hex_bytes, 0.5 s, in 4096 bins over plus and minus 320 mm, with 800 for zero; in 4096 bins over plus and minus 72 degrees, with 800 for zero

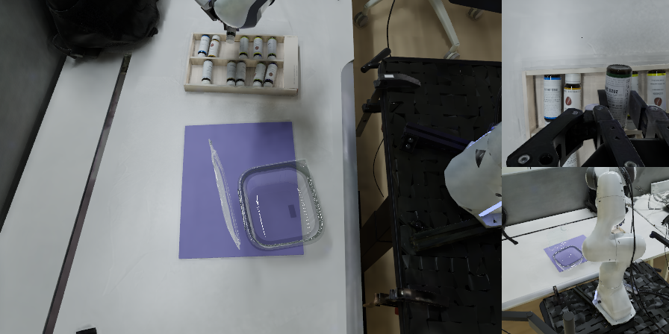R -49 753 788, 0 97 25, 99 3 -10, 22. Camera 842, 0 89 46, 100 0 0

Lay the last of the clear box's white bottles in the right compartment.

7FC8037FE800800802FFD
